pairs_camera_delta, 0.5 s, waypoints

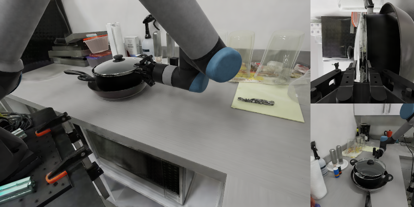R -74 -152 665, -78 -28 55, 8 84 54, 17. Camera 350, -9 -84 -54

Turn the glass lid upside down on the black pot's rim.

position x=-6 y=-25 z=-11 rotation rx=-0.4 ry=+0.3 rz=-0.3 grip=-17
